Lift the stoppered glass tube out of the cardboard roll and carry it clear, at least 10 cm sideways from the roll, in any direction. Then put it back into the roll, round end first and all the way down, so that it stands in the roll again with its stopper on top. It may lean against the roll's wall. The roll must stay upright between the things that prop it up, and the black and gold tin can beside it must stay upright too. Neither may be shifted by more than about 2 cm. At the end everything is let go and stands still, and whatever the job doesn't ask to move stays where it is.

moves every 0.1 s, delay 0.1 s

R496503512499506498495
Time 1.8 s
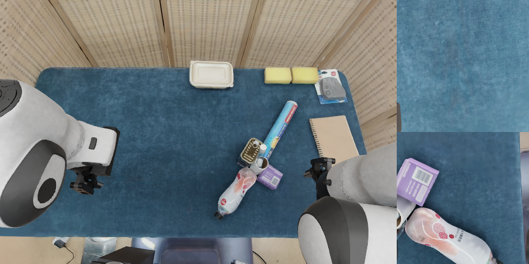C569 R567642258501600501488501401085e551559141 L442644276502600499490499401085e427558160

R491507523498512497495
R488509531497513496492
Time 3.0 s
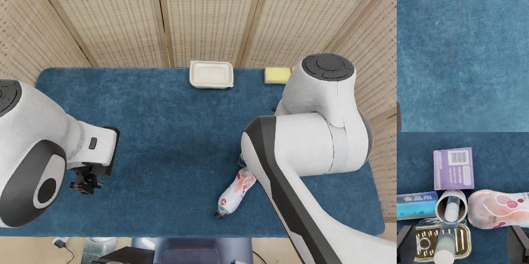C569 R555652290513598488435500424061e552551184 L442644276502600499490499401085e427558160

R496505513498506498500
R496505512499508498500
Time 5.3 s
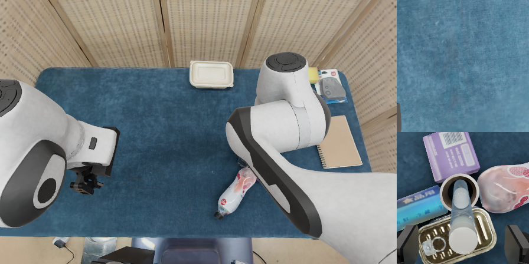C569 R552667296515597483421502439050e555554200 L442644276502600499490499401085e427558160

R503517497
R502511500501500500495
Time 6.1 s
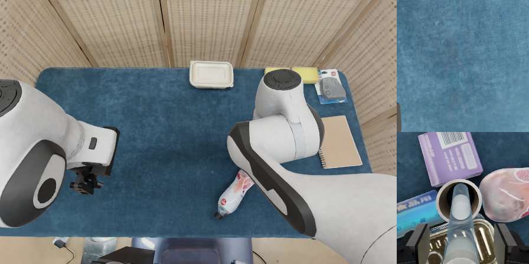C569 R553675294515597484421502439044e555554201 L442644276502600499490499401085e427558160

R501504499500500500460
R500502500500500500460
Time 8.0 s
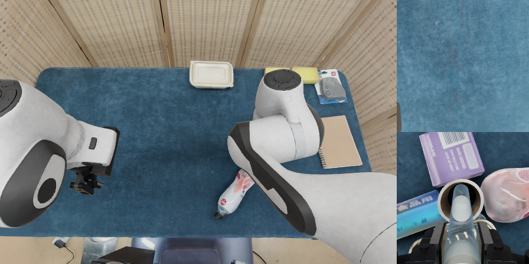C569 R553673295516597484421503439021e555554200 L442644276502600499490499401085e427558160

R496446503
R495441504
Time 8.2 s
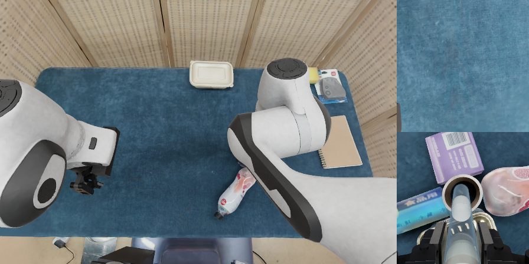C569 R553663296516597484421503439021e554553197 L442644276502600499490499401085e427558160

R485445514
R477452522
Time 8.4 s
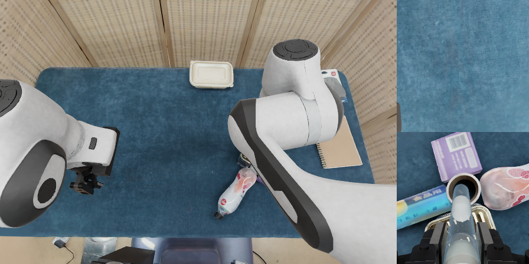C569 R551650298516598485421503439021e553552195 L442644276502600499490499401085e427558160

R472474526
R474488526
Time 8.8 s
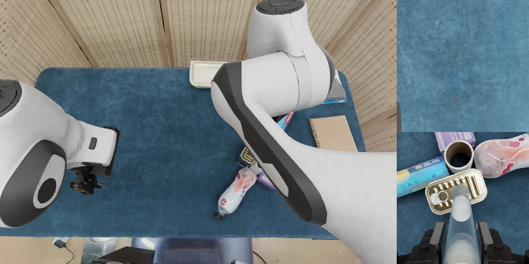C569 R540645309515598484421502439021e553555205 L442644276502600499490499401085e427558160

R484492515
R484494515
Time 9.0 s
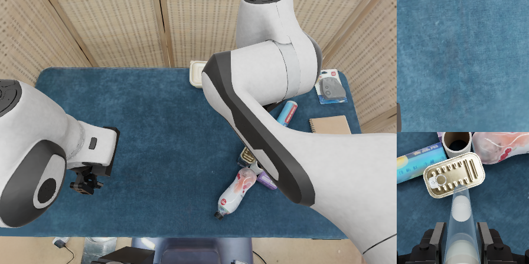C569 R538644312515597484421502439021e553557209 L442644276502600499490499401085e427558160

R480496518
R485496515
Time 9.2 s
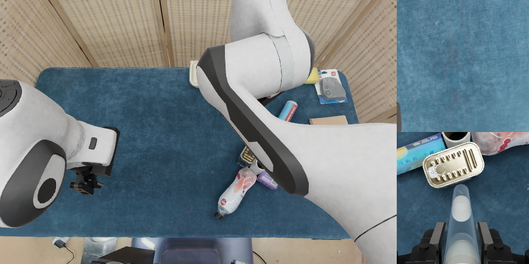C569 R533644316515597484421502439021e553559212 L442644276502600499490499401085e427558160

R491494510
R492493507
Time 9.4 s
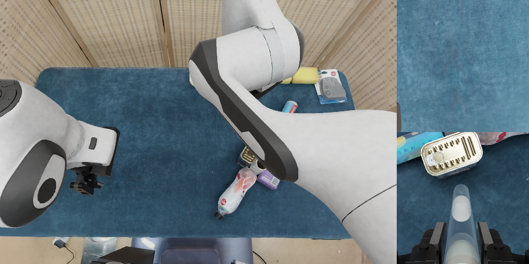C569 R531644319515597484421502439021e553560216 L442644276502600499490499401085e427558160

R492494505
R493495505
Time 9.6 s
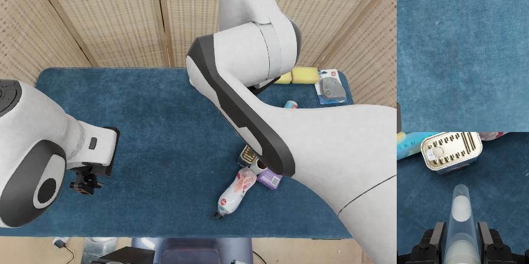C569 R530644320515597484421502439021e552561217 L442644276502600499490499401085e427558160

R495495505
R494495504
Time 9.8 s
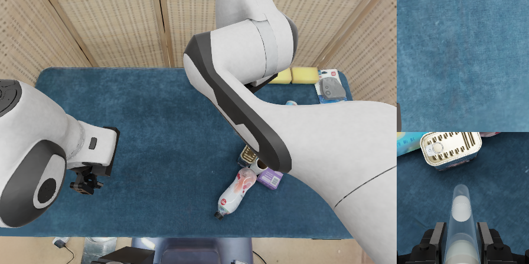C569 R529644321515597484421502439021e552562219 L442644276502600499490499401085e427558160

R494495504
R495495503
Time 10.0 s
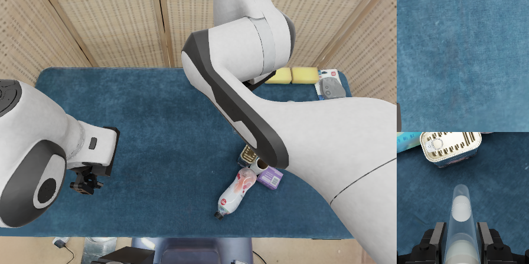C569 R528644322515597484421502439021e552563220 L442644276502600499490499401085e427558160

R497495502
R499495500
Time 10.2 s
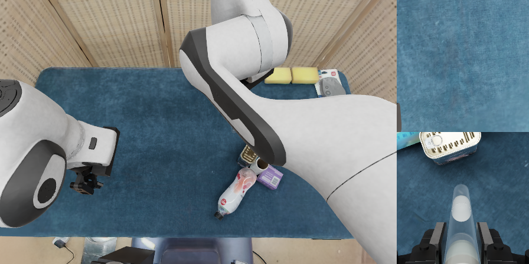C569 R527644323515597484421502439021e552563220 L442644276502600499490499401085e427558160

R499495499
R499495498
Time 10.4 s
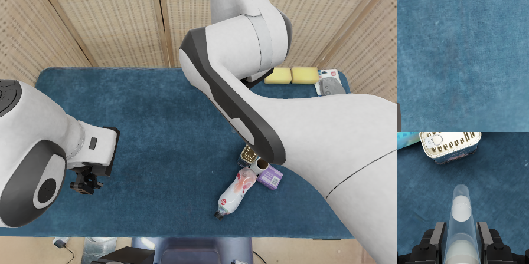C569 R527644323515597484421502439021e552563221 L442644276502600499490499401085e427558160

R499495498
R500496499
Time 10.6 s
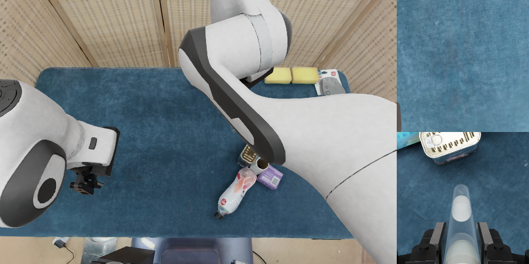C569 R527643323516597484421502439021e552563220 L442644276502600499490499401085e427558160

R500498499
hold
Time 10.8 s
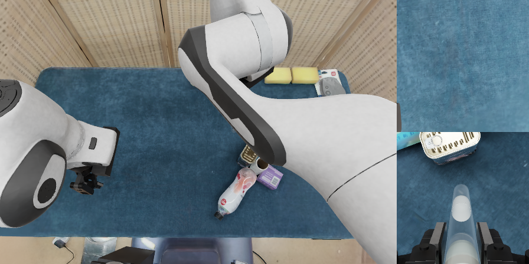C569 R527643323516597484421503439021e552563220 L442644276502600499490499401085e427558160

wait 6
R510500490
R520500480
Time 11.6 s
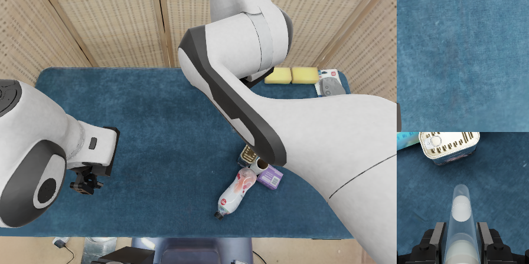C569 R528643322516597483421502439021e552562218 L442644276502600499490499401085e427558160

R527500473
R525500474
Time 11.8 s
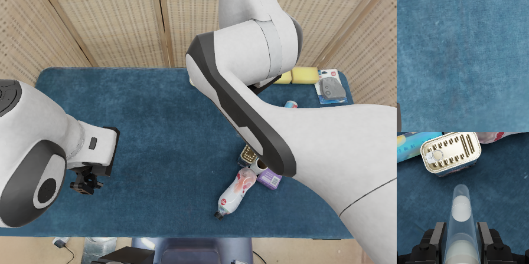C569 R534642316516597483421502439021e553559213 L442644276502600499490499401085e427558160

R518501480
R519502480
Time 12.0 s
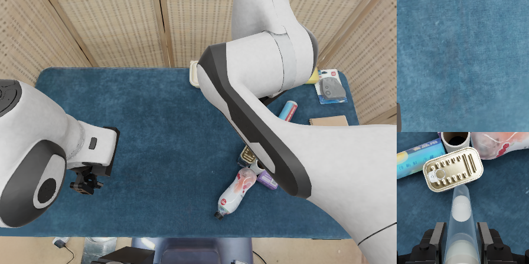C569 R538643311516597483421502439021e553556207 L442644276502600499490499401085e427558160

R522502477
R521502478
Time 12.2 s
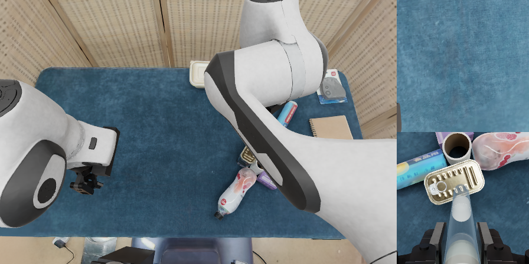C569 R542643306516597483421502439021e553554202 L442644276502600499490499401085e427558160

R517504482
R512506487
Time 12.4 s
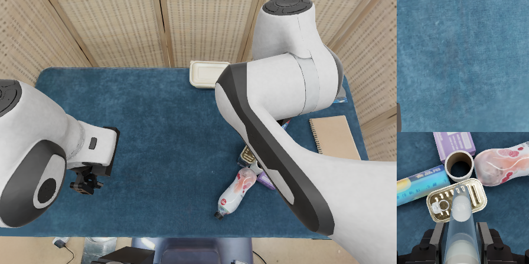C569 R546643302516597483421502439021e553553198 L442644276502600499490499401085e427558160

R512507488
R511504490
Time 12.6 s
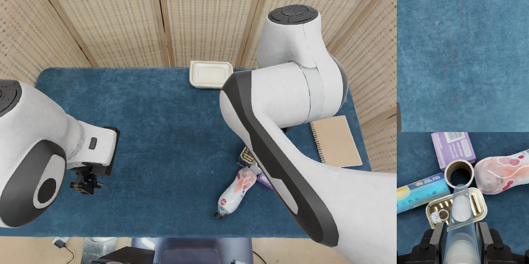C569 R549645300516597483421502439021e553552195 L442644276502600499490499401085e427558160

R508502492
R506502494
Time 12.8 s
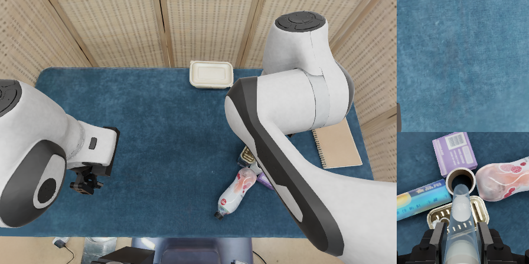C569 R550645298516597483421502439021e553552194 L442644276502600499490499401085e427558160

R504504497
R503506498
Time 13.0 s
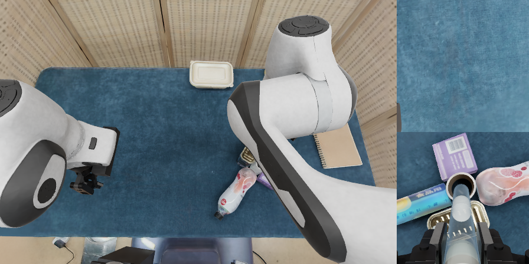C569 R551646297516597483421502439021e553552193 L442644276502600499490499401085e427558160

R502507498
R502506498
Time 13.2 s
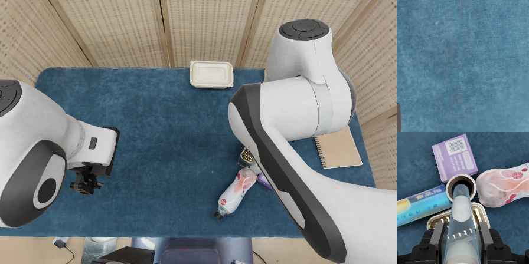C569 R552648296515597483421502439021e553552192 L442644276502600499490499401085e427558160

R502504499
R501502500
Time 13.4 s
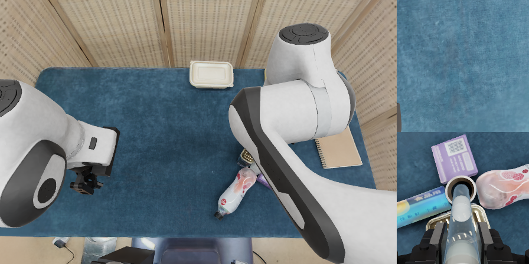C569 R552649296515597483421502439021e553552192 L442644276502600499490499401085e427558160

hold
hold
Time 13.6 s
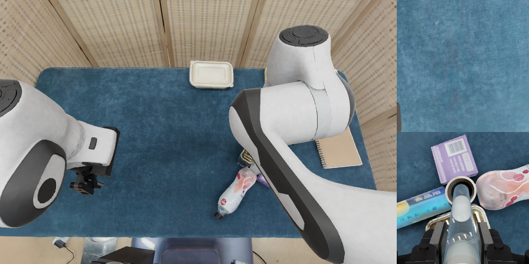C569 R552649296515597483421502439021e553552192 L442644276502600499490499401085e427558160

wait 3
R501508500
R501517499
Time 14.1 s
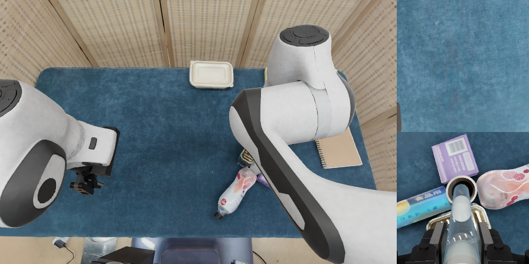C569 R552649296515597484421502439021e553552192 L442644276502600499490499401085e427558160

R502531498
R502537499501500501490
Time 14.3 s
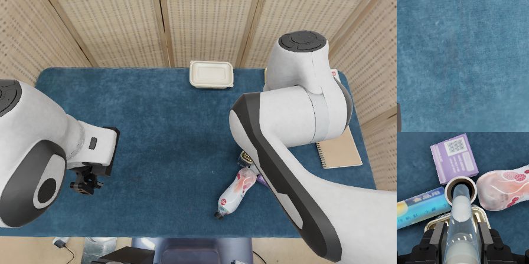C569 R552655295515597483421502439021e553552194 L442644276502600499490499401085e427558160

R502530499
R503525499
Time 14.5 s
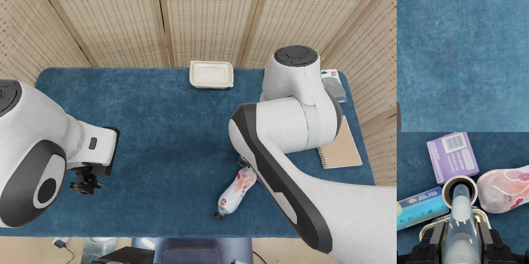C569 R553662295514598484421501439021e554552195 L442644276502600499490499401085e427558160

R502520498
R501522499
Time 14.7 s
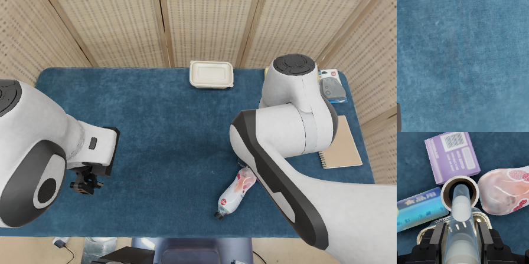C569 R553666294514598484421502439021e554553197 L442644276502600499490499401085e427558160

R501519499
R502513500
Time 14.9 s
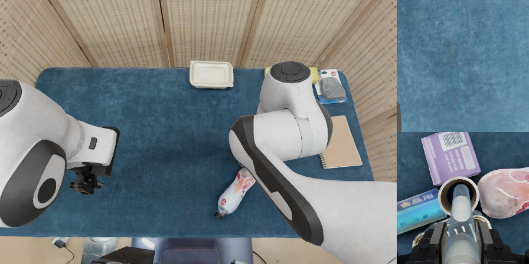C569 R553670294514598484421502439021e554553198 L442644276502600499490499401085e427558160

R502510499
R501509500
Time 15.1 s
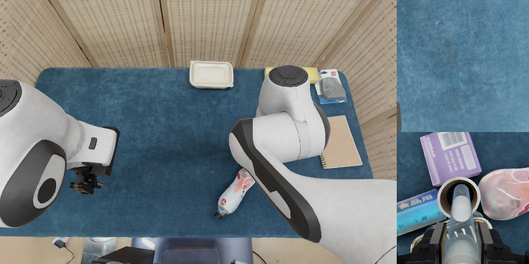C569 R554672294514598484421502439021e555553199 L442644276502600499490499401085e427558160

R500509500
R500508500
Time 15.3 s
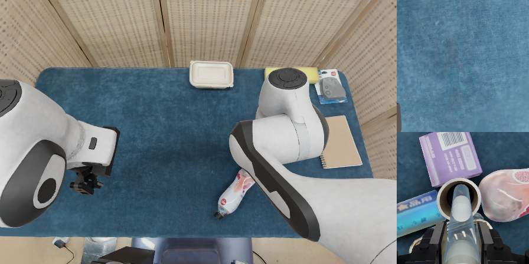C569 R554674294514598484421502439021e555554200 L442644276502600499490499401085e427558160

R501506500
R501506500
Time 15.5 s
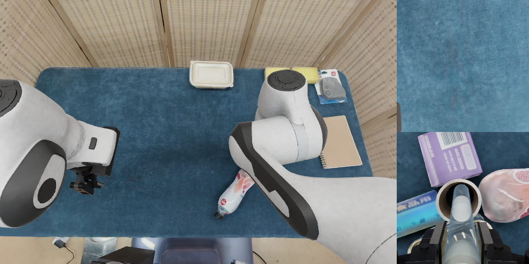C569 R554675293514598484421502439021e555554200 L442644276502600499490499401085e427558160

R501506500
R500505500
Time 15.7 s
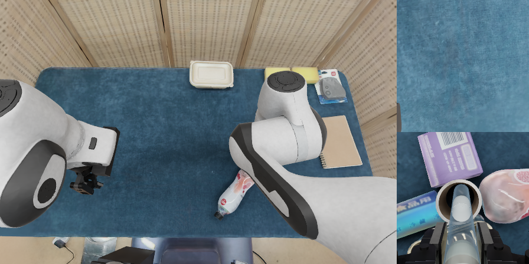C569 R554676293514598484421502439021e555554201 L442644276502600499490499401085e427558160

R500503500
R500501501
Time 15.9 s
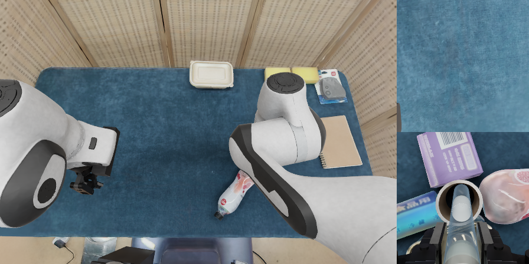C569 R554676293514598484421502439021e555554201 L442644276502600499490499401085e427558160

hold
R500501501501501500516
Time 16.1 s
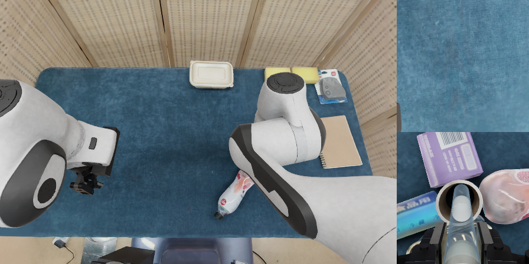C569 R554676293514598484421502439021e555554201 L442644276502600499490499401085e427558160

R500501501501501500516
R500501500500500500516
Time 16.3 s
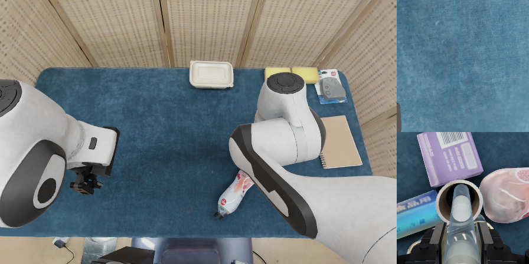C569 R554676294514598485420502439028e555554201 L442644276502600499490499401085e427558160

R501501499500500500508
hold
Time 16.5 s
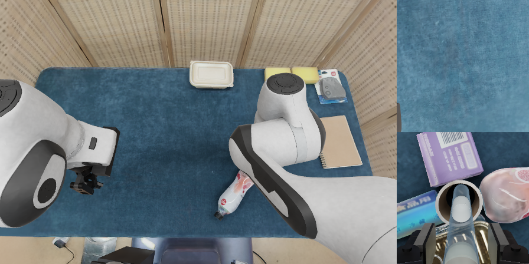C569 R554676293514598485421502439037e555554201 L442644276502600499490499401085e427558160

hold
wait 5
R498491501500500500514
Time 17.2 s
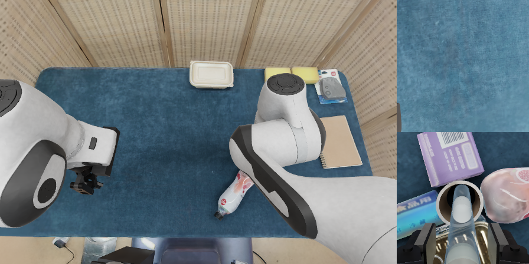C569 R554677294514598485420502439036e555554201 L442644276502600499490499401085e427558160

R497482503500500500514
R495464505499500500521
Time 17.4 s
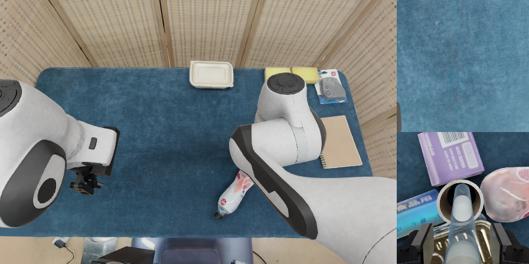C569 R553674294514598486421503439048e555553199 L442644276502600499490499401085e427558160

R494454506499500500512
R493457506499500500510
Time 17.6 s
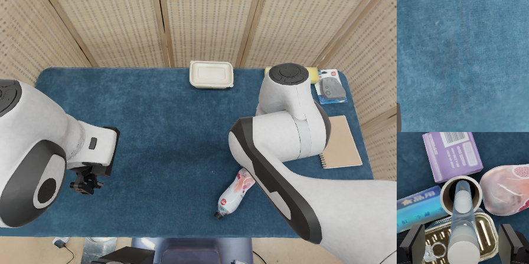C569 R552664296514598485421502439058e554553197 L442644276502600499490499401085e427558160

R494465504
R497485502
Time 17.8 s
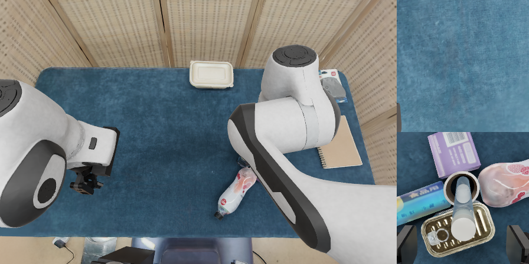C569 R551657297514598485421502439060e554552195 L442644276502600499490499401085e427558160

R500496501
R500502499
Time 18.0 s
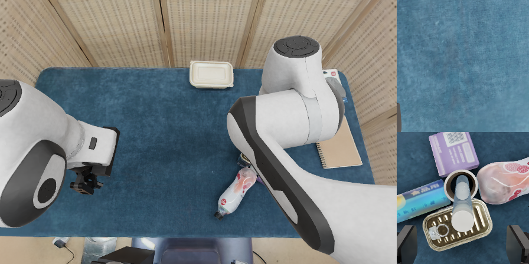C569 R551655297514598485421502439060e553552195 L442644276502600499490499401085e427558160

hold
hold
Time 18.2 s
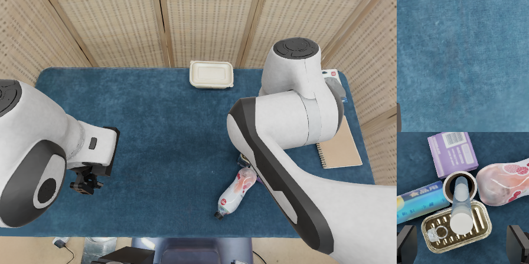C569 R551656297514598485421502439060e553552195 L442644276502600499490499401085e427558160

hold
hold
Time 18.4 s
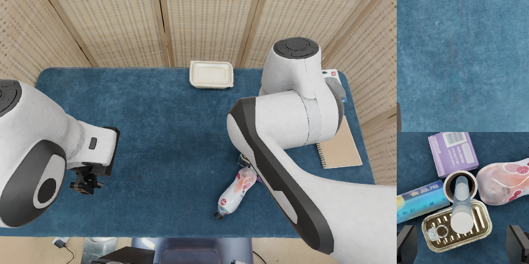C569 R551656297514598485421502439060e553552195 L442644276502600499490499401085e427558160

hold
hold
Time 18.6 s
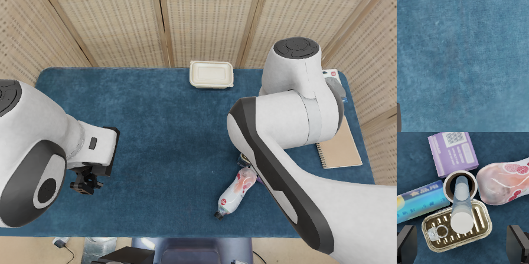C569 R551656297514598485421502439060e553552195 L442644276502600499490499401085e427558160

hold
hold
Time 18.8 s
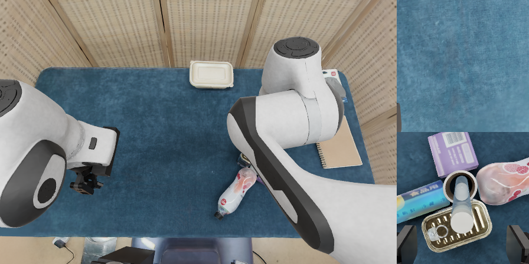C569 R551656297514598485421502439060e553552195 L442644276502600499490499401085e427558160

hold
hold
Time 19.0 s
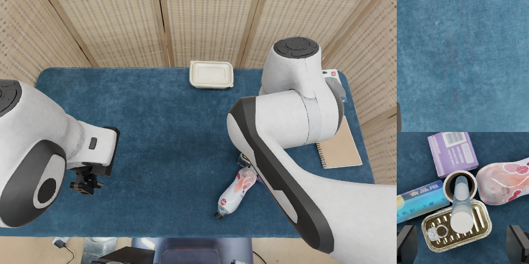C569 R551656297514598485421502439060e553552195 L442644276502600499490499401085e427558160

hold
hold
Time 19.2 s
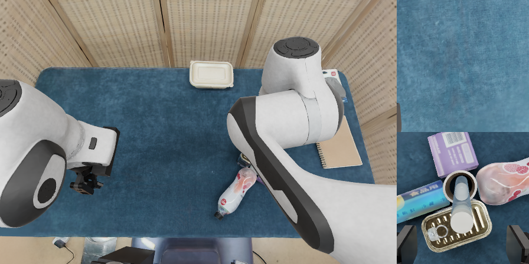C569 R551656297514598485421502439060e553552195 L442644276502600499490499401085e427558160

hold
hold
